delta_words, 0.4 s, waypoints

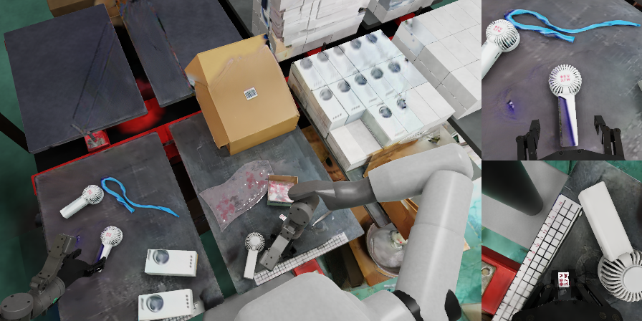R 110 1030 171, -22 92 -32, -83 0 56, 13. L -436 964 156, 18 76 62, 96 0 -28, 72. Camera 1043, 0 90 43, 100 0 0

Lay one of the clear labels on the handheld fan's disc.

R right 2 up 50 near 1 tipaway 0 L right 0
